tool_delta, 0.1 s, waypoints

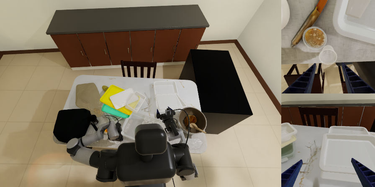R 205 1157 542, -23 25 94, 97 2 23, 103. L -208 1255 278, -1 100 0, 100 1 -10, 56. Camera 1330, 0 85 52, 100 0 0

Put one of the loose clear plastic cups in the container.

L500499505499501501499
